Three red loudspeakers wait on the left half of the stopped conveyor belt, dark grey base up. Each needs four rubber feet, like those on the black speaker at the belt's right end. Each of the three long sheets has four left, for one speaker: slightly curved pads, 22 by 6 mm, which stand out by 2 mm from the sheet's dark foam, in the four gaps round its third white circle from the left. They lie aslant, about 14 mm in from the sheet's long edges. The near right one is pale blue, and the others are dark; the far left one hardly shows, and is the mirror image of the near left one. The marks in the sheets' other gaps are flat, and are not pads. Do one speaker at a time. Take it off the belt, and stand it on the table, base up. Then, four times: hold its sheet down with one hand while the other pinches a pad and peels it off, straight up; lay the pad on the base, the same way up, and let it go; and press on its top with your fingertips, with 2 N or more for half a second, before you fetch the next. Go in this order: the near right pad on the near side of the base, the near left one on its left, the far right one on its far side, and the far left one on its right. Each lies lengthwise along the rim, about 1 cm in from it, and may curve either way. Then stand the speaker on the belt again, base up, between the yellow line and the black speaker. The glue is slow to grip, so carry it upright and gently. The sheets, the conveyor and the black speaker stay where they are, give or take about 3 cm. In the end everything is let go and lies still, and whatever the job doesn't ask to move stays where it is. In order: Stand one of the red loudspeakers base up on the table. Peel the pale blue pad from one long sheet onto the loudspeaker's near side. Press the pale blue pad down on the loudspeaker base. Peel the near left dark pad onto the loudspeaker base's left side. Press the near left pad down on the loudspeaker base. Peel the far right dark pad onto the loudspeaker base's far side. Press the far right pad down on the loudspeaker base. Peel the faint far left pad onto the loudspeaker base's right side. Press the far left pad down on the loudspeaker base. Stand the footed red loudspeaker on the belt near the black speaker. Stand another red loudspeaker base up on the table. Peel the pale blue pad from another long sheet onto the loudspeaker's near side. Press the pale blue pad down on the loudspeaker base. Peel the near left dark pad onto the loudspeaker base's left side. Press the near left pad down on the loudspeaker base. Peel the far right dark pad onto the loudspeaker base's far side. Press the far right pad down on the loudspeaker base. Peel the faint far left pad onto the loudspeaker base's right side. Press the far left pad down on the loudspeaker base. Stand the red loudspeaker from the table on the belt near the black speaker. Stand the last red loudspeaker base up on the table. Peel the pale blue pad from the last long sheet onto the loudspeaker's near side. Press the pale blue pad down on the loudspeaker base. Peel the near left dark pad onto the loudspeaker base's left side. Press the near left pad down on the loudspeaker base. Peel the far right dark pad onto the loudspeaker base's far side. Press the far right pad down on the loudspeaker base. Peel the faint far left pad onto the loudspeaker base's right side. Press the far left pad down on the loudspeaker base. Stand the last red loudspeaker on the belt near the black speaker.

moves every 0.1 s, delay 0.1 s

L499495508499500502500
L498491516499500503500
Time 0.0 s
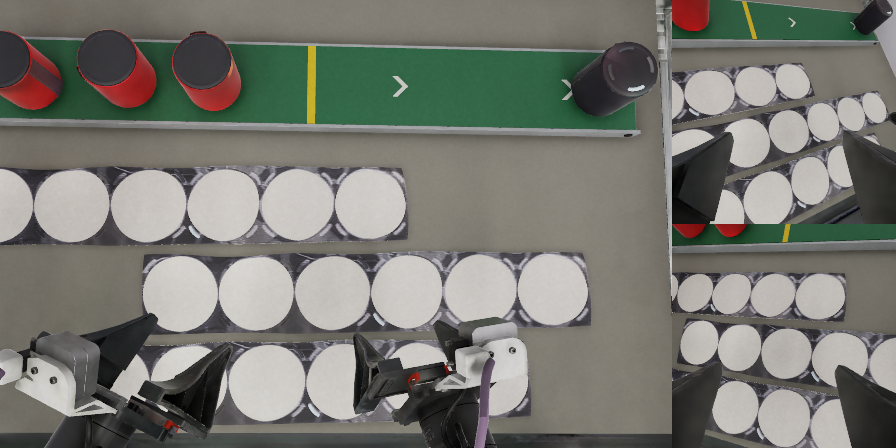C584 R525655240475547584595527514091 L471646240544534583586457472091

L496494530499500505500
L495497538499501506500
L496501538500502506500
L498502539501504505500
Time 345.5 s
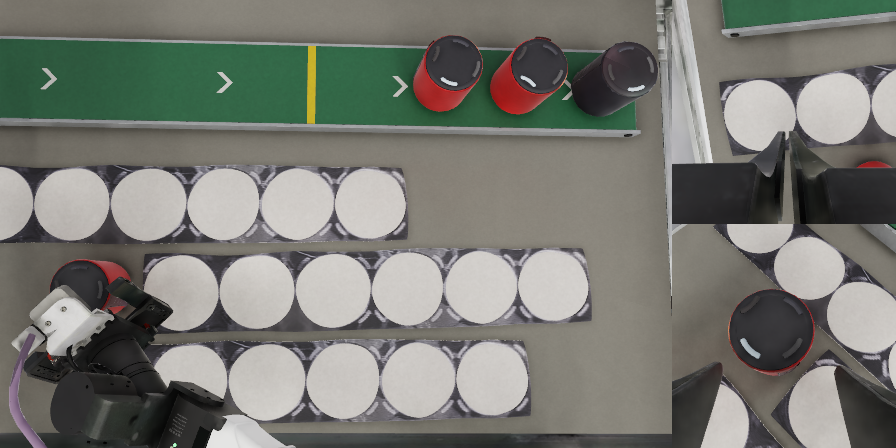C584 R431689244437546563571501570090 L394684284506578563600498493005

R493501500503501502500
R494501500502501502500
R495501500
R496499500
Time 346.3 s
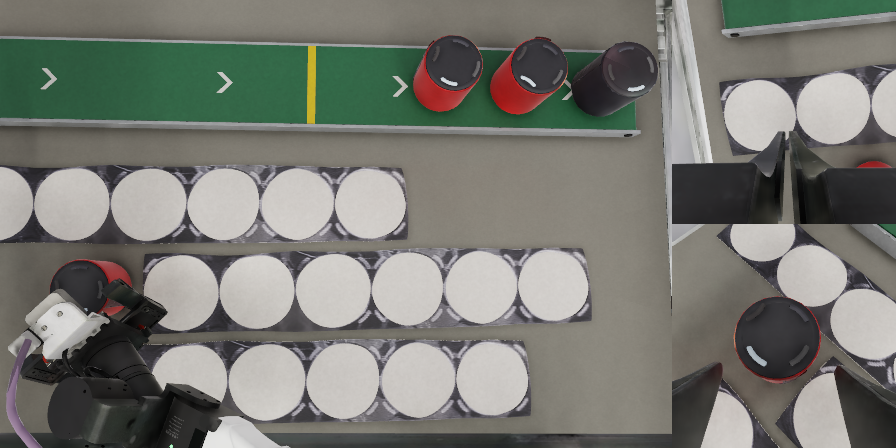C584 R429689244437543564572501570090 L394684284506578563600498493005

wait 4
R497506503
R493511506
R488519511
R487526514
R489527515
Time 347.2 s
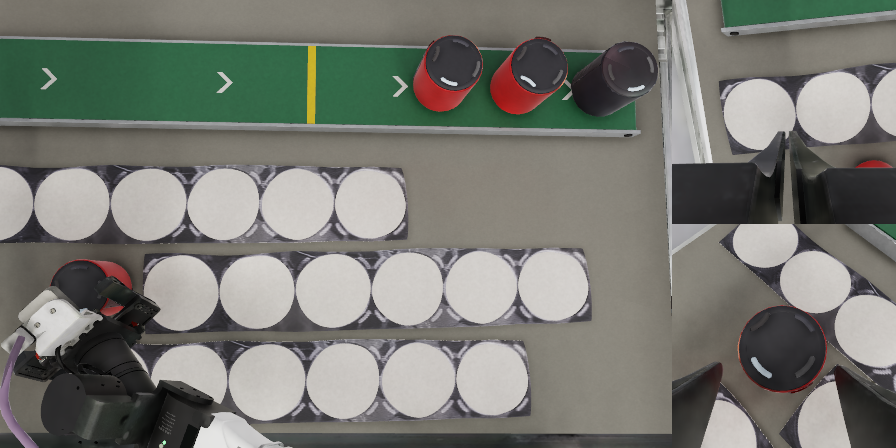C584 R426691245436543564572501570090 L394685284506578562600498493005

R494519511
R495512511
R494509510
R493508510
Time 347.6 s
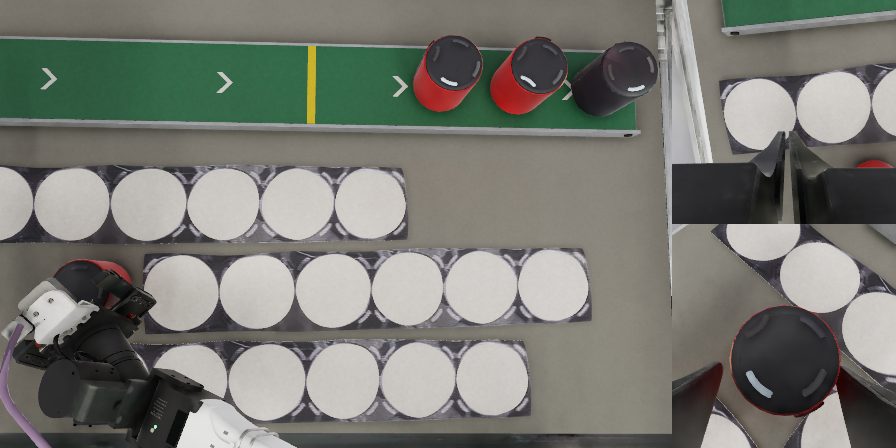C584 R424697248437544565572500569090 L394685284506578562600498493005

R495511509
R495512507
R496511508
R496509508
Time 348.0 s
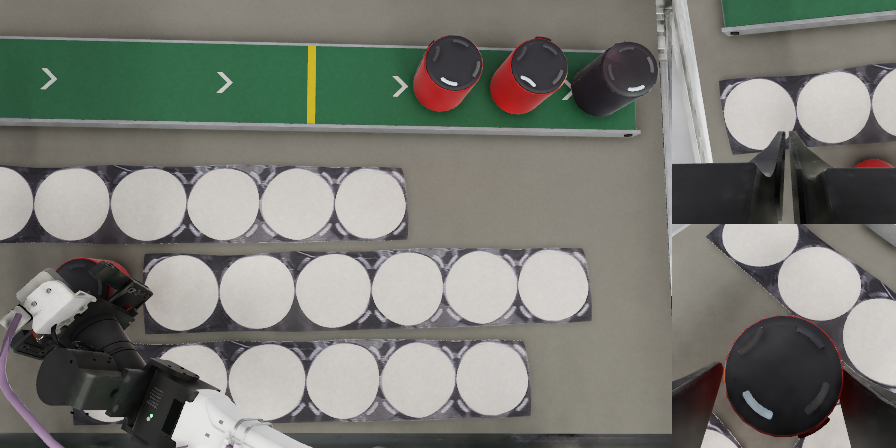C584 R422699250437543565572501569090 L394685284506578562600498493005

R497509507
R498508505
R499508503
R500507502
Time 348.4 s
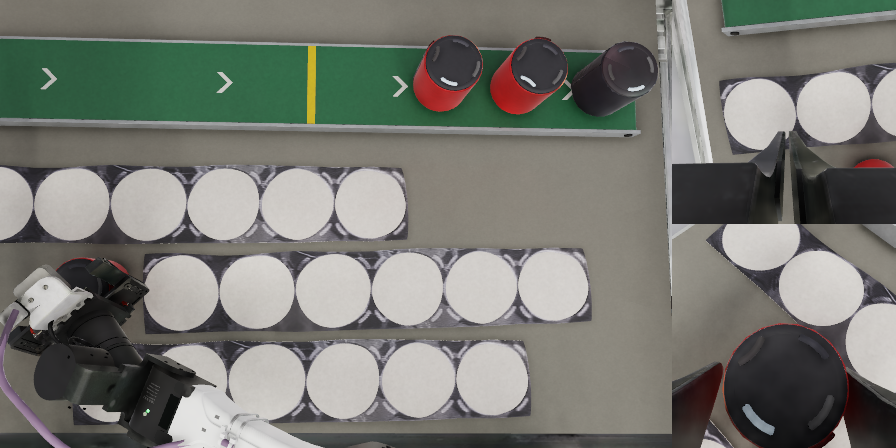C584 R420700251437543565572501569090 L394685284506578562600498493005

R501506503
R501506503
R501506503
R500505502
R501504502
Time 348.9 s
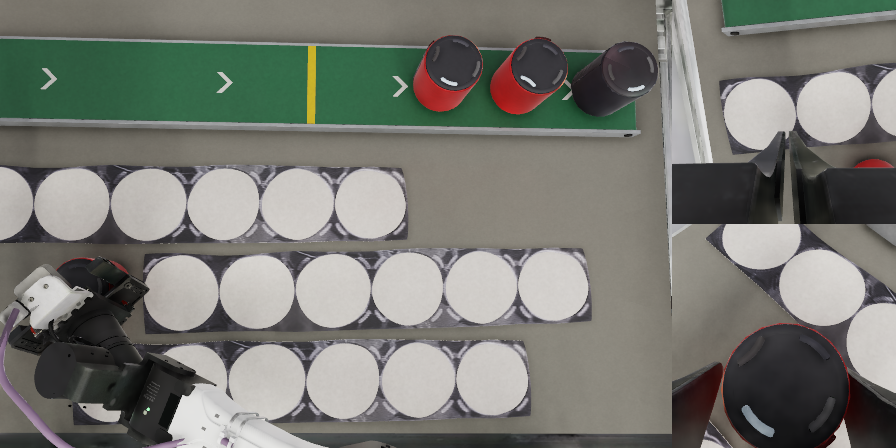C584 R420701251437543564572501570091 L394685284506578562600498493005

R501502501
hold
hold
hold
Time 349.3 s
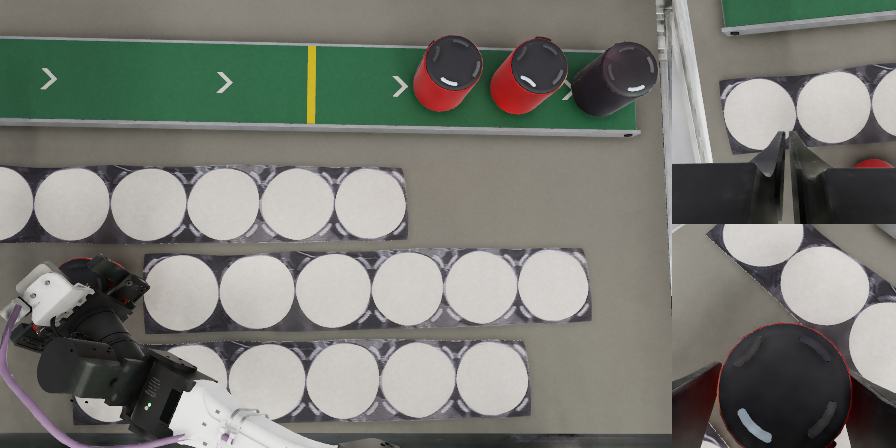C584 R420702252436544563571501571091 L394685284506578562600498493005

R502499501501501500470
R503499502501501500470
R502500501500500500478
R502500500500500500480
